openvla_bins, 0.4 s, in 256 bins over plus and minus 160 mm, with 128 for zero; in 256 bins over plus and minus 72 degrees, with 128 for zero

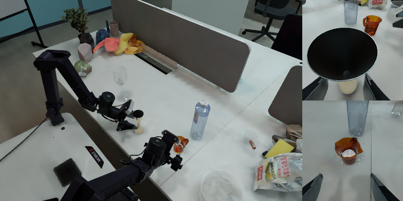R 82 211 881, 50 -5 86, 79 44 -43, 76. L -69 108 1019, 90 40 19, -14 68 -72, 56. Camera 838, 0 -73 -69

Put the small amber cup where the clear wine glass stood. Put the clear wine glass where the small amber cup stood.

128 128 128 128 128 128 221 95 108 123 128 126 126 173
